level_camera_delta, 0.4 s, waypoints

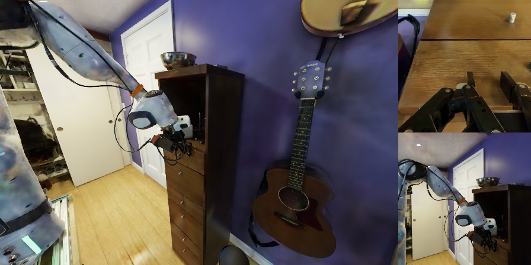R -66 301 607, 30 88 36, -77 0 64, 36. Camera 489, 0 30 96, 100 0 0

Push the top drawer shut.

R485492482499500502499
